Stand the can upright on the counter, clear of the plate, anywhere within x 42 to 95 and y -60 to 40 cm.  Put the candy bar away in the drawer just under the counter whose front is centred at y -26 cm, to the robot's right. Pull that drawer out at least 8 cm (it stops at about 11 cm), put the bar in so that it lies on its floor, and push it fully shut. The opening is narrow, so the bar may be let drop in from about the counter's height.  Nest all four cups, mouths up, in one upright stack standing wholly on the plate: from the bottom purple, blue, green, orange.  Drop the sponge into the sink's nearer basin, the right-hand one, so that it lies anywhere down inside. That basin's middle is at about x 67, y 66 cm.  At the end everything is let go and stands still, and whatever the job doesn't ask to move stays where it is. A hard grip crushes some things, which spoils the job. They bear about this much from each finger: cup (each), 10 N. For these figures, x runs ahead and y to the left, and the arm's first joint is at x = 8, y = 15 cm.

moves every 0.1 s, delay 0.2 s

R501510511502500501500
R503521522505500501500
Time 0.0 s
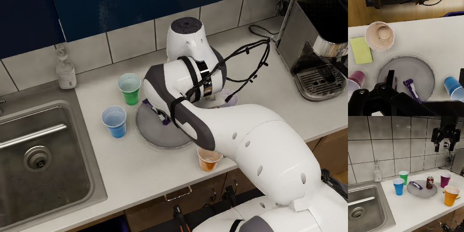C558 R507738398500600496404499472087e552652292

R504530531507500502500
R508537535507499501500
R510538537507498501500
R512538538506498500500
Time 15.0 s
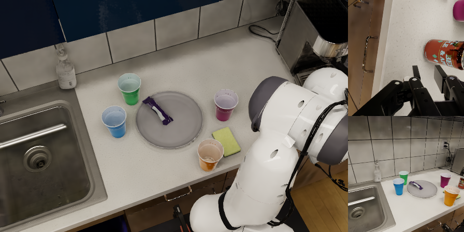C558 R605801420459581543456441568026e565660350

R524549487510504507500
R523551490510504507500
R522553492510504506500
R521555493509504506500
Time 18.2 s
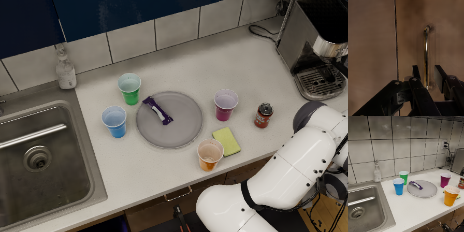C558 R613852417447554566481417552026e600707366

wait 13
R494502506
R488506513
R485509517
R484513518
R488513512
R493512506
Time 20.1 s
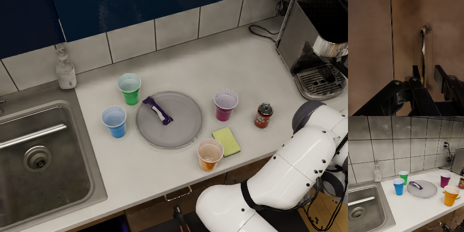C558 R611852420447553566481417552026e600707367

R497510502
R500509500
R500508500499500500474
R500506500500500500474
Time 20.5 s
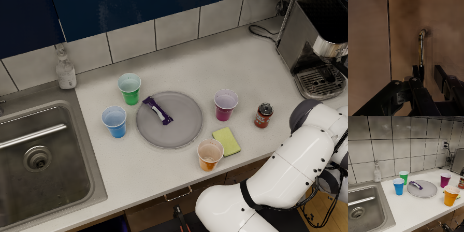C558 R609854422447554566481417552026e599708368

R500503501500500500477
R500501501500499500486
R500500500500499499492
R500500500500499499492
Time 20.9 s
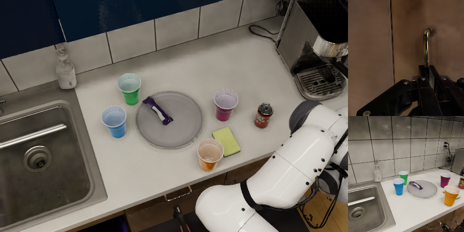C558 R609855423447553566481417552008e599709368

R500500500500499499492
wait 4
R505500486
R511500472
R516500459
R521500446
R524500437
R525500436
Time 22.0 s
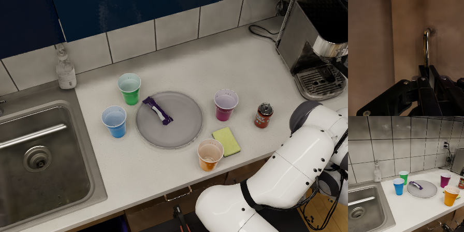C558 R610855420447553566481417552008e600710368

R520500447
R517500455
R514500464
R512500470
